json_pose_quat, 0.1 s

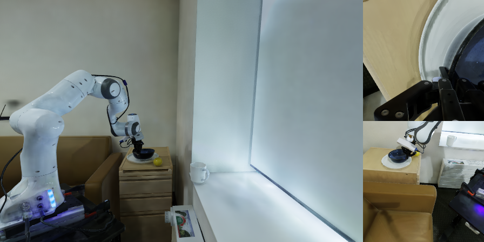R 684 240 257, 23 11 -97, 88 41 26, 8. Camera -205 -846 709, 79 60 -13, 60 -80 1
{"arm": {"position": [0.684, 0.240, 0.257], "rotation": [0.070, 0.533, 0.836, 0.108], "gripper": 0.008}}

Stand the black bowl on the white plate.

{"arm": {"position": [0.694, 0.258, 0.254], "rotation": [0.076, 0.533, 0.834, 0.119], "gripper": 0.000}}
